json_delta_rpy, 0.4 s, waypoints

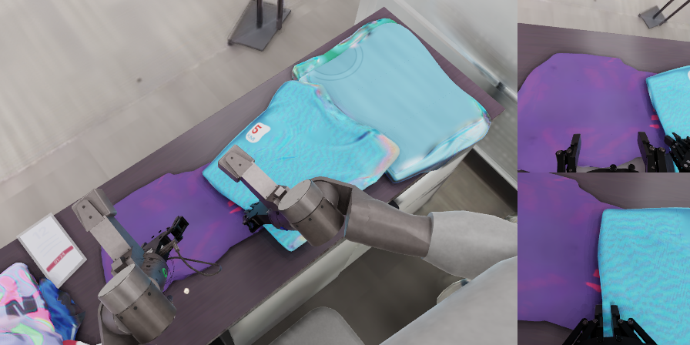R 408 -140 34, 49 9 -87, 19 -98 0, 9. L 443 32 113, 52 -34 -78, -8 -93 36, 70. Camera 125 59 943, 34 -26 -90, -61 -79 0

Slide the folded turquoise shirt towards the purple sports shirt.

{"right": {"position": {"x": 1.6, "y": -1.2, "z": 1.0}, "rotation": {"roll": 0.0, "pitch": -0.1, "yaw": -0.2}, "grip": 0.00}, "left": {"position": {"x": 1.0, "y": 0.0, "z": -0.3}, "rotation": {"roll": 0.1, "pitch": -0.1, "yaw": 0.0}}}
